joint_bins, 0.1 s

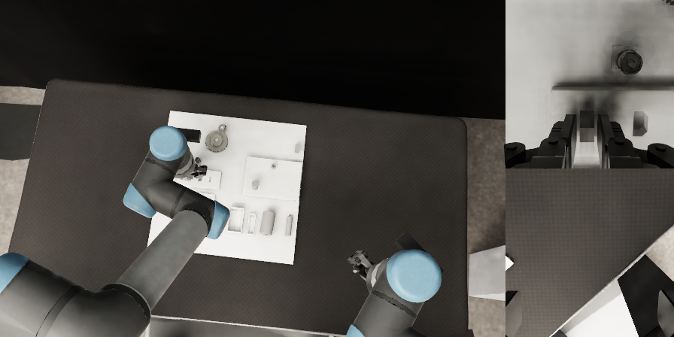R joints -205 -117 116 -89 -91 17, 323 -254 316, -2 -1 -100, -67 -75 2, 85. L joints -199 -65 112 -137 -90 -19, 565 203 38, 1 0 -100, 1 -100 0, 15. Camera 246 -26 1381, 26 4 -97, 13 -99 0

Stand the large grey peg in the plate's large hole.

128 128 128 128 128 128 255 128 126 127 130 128 128 73
